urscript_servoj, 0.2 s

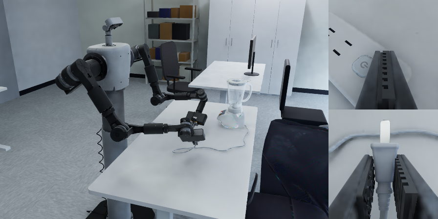R joints -54 87 72 -60 52 80 -88, 608 -60 81, 6 66 -75, 98 11 17, 13. L joints -109 -94 95 -80 -54 97 83, 513 195 47, -12 -81 -57, -99 14 0, 0. Camera 989 -1677 903, -32 88 -34, 94 34 0
servoj([-0.9478, 1.5209, 1.2518, -1.0530, 0.9024, 1.3987, -1.5306]) # right
rq_move(212) # right
servoj([-1.9082, -1.6413, 1.6607, -1.3884, -0.9357, 1.6934, 1.4568]) # left
rq_move(255) # left

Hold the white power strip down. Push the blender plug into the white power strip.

servoj([-0.9894, 1.5025, 1.1956, -1.1811, 0.9089, 1.3287, -1.7080]) # right
rq_move(255) # right
servoj([-1.9048, -1.6408, 1.6629, -1.3898, -0.9292, 1.6916, 1.4526]) # left
